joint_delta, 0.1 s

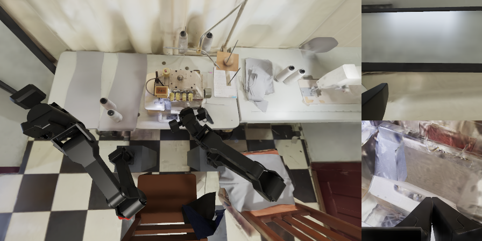R joints 48 52 21 -7 19 14, 230 -57 100, 74 34 -58, 42 -91 0, 0. L joints 37 40 49 -16 -19 -82, 187 443 351, 54 83 -11, 21 -1 98, 71. Camera -3 -11 812, 26 -5 -96, 0 -100 5

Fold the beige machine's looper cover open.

R491522547435486504500 L500500500500500500499
